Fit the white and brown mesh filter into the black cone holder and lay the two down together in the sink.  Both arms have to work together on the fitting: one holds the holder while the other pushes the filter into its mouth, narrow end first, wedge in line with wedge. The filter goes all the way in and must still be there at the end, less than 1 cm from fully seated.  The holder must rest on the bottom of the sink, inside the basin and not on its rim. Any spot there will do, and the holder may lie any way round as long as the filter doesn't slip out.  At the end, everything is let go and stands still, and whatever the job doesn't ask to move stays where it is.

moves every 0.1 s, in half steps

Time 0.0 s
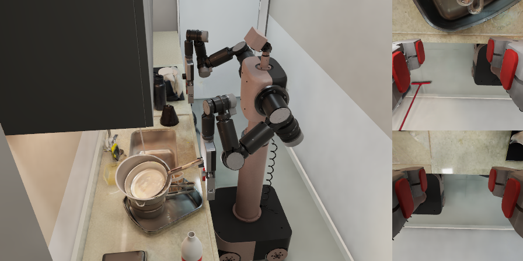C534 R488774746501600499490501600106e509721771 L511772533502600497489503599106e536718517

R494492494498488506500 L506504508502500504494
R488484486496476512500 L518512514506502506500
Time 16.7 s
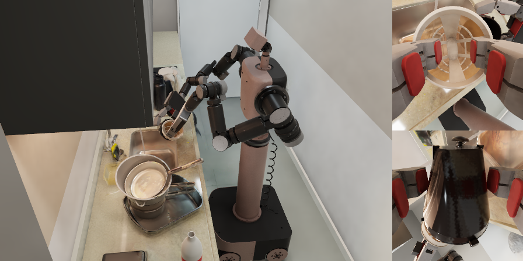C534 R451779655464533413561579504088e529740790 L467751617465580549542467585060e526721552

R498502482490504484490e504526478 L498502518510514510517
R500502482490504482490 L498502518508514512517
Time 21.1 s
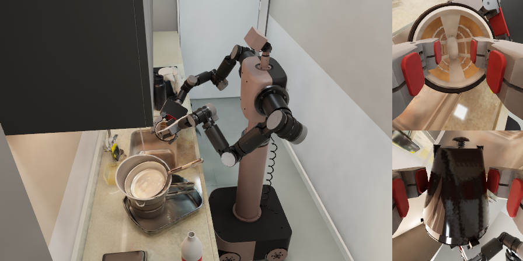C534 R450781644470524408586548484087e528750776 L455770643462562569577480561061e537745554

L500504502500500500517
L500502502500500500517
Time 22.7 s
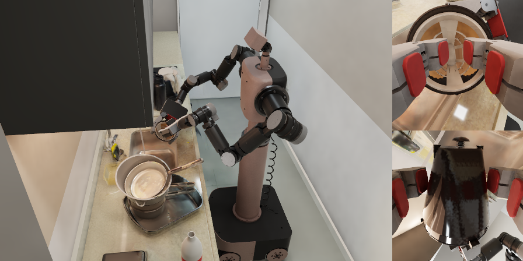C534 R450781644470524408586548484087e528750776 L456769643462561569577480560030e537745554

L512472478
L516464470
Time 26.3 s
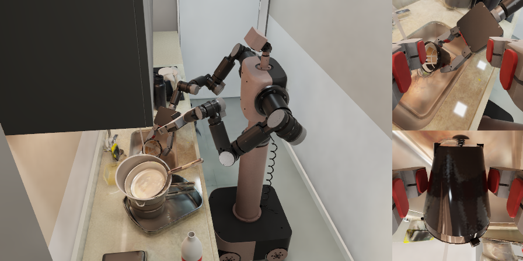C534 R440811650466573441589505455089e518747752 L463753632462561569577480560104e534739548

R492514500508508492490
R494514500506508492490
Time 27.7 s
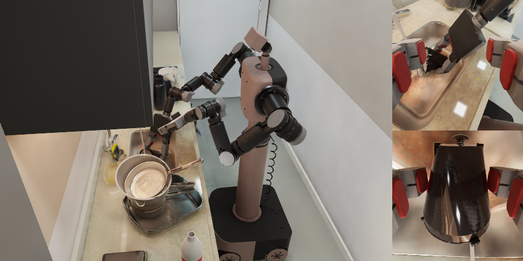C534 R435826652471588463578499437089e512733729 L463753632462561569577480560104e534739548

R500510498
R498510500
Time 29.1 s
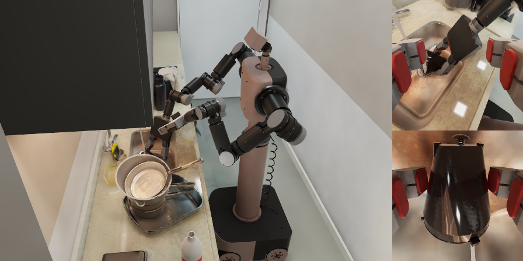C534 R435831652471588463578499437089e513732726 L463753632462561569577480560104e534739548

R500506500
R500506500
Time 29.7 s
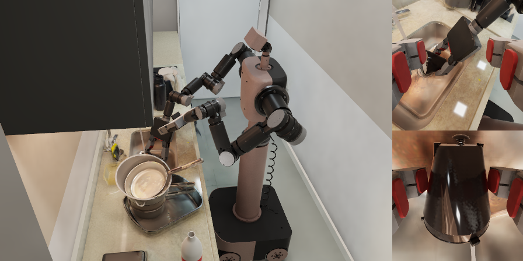C534 R435832652471588463578499437089e513732726 L463753632462561569577480560104e534739548

hold
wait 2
R498502498500500500528
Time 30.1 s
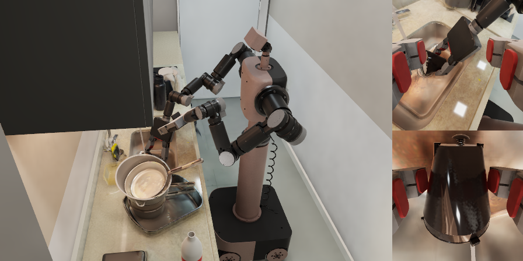C534 R435832651471588463578499437089e513732726 L463753632462561569577480560104e534739548

R498500498498500500528
R502484502498500500528
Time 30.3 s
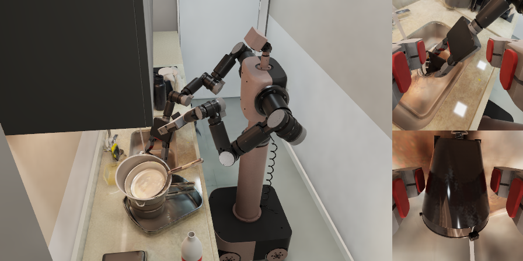C534 R435831650471587461578498438106e513732726 L463753632462561569577480560104e534739548

R506472508
R508450512
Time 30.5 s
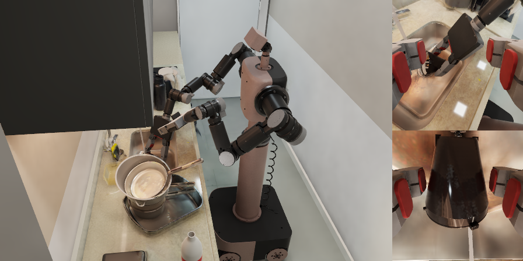C534 R436827651471587461578498437106e513734729 L463753632462561569577480560104e534739548

R510430514
R508414514
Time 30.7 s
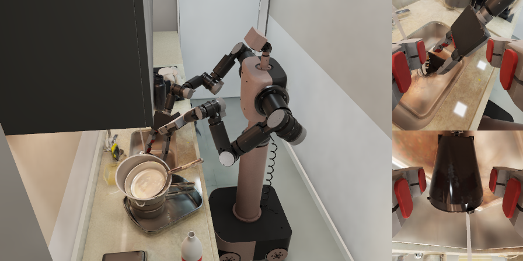C534 R437819653471587461578498437106e512735732 L463753632462561569577480560104e534739548

R506404512
R504398510
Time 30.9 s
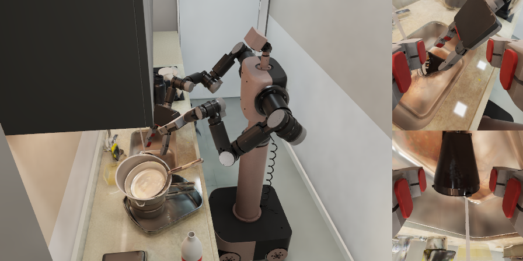C534 R438808654471588461578498438106e510732734 L463753632462561569577480560104e534739548

R506396510
R504394510
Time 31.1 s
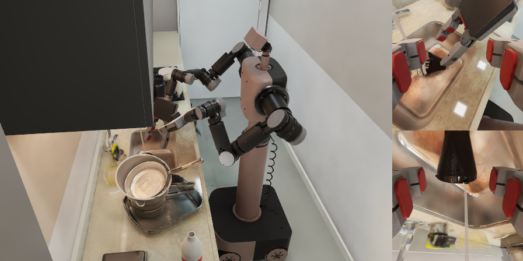C534 R439797655471588461578498437106e508728735 L463753632462561569577480560104e534739548

R504392508
R500436504
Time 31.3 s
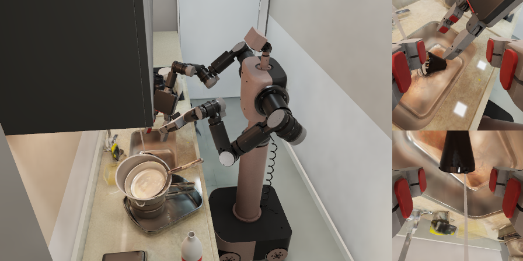C534 R439788656471588461578498437106e507724735 L463753632462561569577480560104e534739548

R498484500
hold
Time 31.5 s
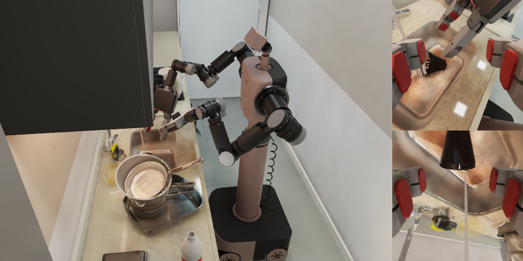C534 R439786656470587461578498437106e507723735 L463753632462561569577480560104e534739548

hold
hold
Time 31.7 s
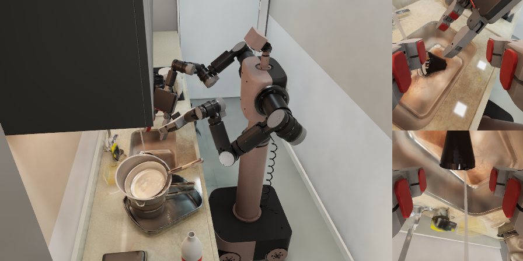C534 R439786656470587461578498437106e507723735 L463753632462561569577480560104e534739548

hold
hold
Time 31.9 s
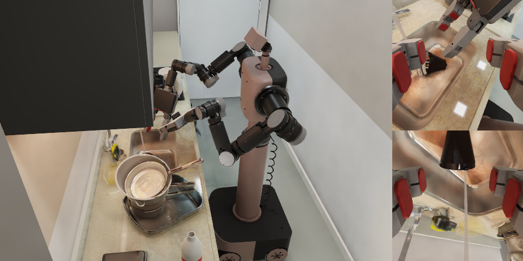C534 R439786656470587461578498437106e507723735 L463753632462561569577480560104e534739548

hold
hold
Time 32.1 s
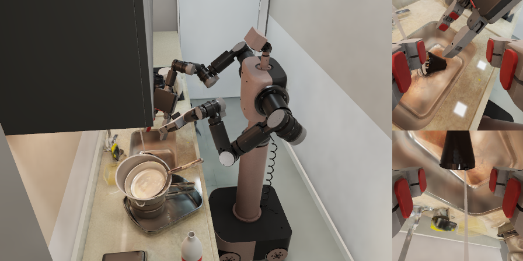C534 R439786656470587461578498437106e507723735 L463753632462561569577480560104e534739548

hold
hold
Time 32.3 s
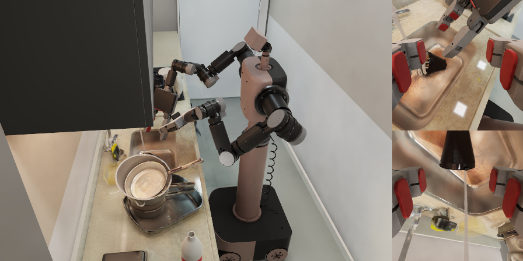C534 R439786656470587461578498437106e507723735 L463753632462561569577480560104e534739548

hold
hold
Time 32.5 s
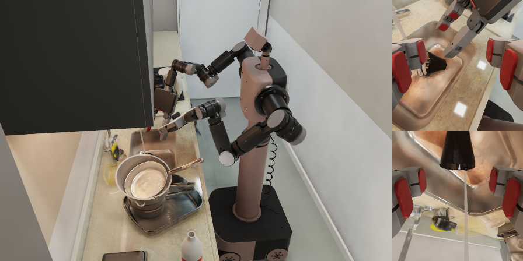C534 R439786656470587461578498437106e507723735 L463753632462561569577480560104e534739548

hold
hold
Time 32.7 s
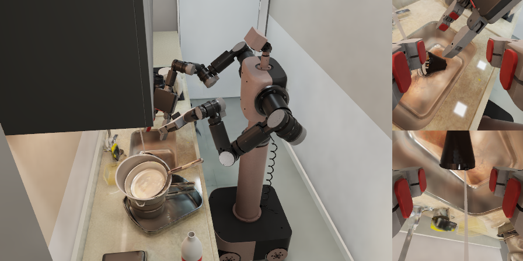C534 R439786656470587461578498437106e507723735 L463753632462561569577480560104e534739548

done
